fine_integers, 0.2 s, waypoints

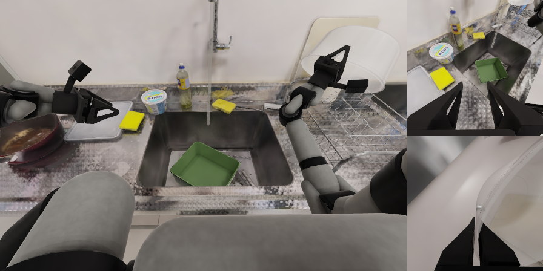R 587 -371 611, 46 -60 65, 39 -52 -76, 5. L 470 332 495, 53 -62 -57, -73 -68 6, 49. Base. Camera 63 56 795, 69 0 -72, -1 -100 -1
58717,-37075,61087,-3662,10482,-22997,460,46998,33207,49491,22772,-9467,11431,4876,0,0,0

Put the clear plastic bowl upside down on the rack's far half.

58480,-36994,59872,-3675,10487,-22991,0,47042,33289,49435,22880,-9608,11312,4993,-86,58,0
